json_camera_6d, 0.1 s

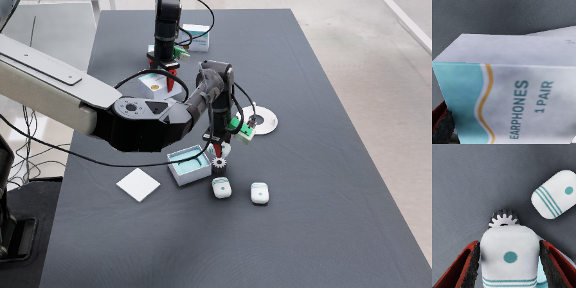R 15 10 1022, 8 74 67, -44 63 -64, 46. L -173 -193 1191, -15 79 59, 64 53 -55, 88. Camera 820, 4 -71 -71
{"right": {"position": [0.015, 0.010, 1.022], "rotation": [0.892, 0.247, -0.379, -0.445, 0.629, -0.637], "gripper": 0.046}, "left": {"position": [-0.173, -0.193, 1.191], "rotation": [0.755, -0.297, 0.584, 0.638, 0.535, -0.553], "gripper": 0.088}}

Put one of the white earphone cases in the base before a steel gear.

{"right": {"position": [-0.030, 0.020, 1.008], "rotation": [0.995, -0.059, -0.082, -0.015, 0.711, -0.703], "gripper": 0.039}, "left": {"position": [-0.205, -0.247, 1.246], "rotation": [0.854, -0.221, 0.471, 0.502, 0.586, -0.636], "gripper": 0.082}}
